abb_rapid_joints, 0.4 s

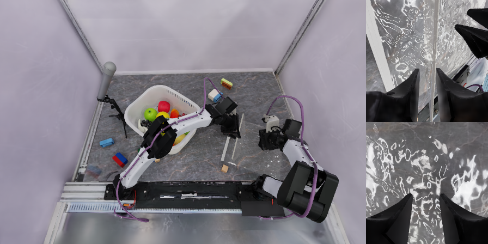R joints -25 69 29 -21 -20 -33, 236 -369 22, 55 12 -83, 22 -97 1, 37. L joints -56 138 116 -31 21 -48, 259 -226 64, 1 -67 -74, -26 -72 65, 20. Camera -112 15 853, 50 3 -87, 1 -100 -3
T_ROB_R: MoveAbsJ [-25.4,69.5,29.0,-21.0,-19.9,-32.6], vmax, fine, tool0;
T_ROB_R: g_MoveTo 36.9;
T_ROB_L: MoveAbsJ [-55.7,138.3,116.4,-30.8,21.5,-48.0], vmax, fine, tool0;
T_ROB_L: g_MoveTo 20.1;

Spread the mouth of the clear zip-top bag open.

T_ROB_R: MoveAbsJ [-25.0,70.1,28.3,-22.6,-19.0,-32.6], vmax, fine, tool0;
T_ROB_R: g_MoveTo 35.9;
T_ROB_L: MoveAbsJ [-55.2,140.5,117.3,-29.0,22.6,-48.0], vmax, fine, tool0;
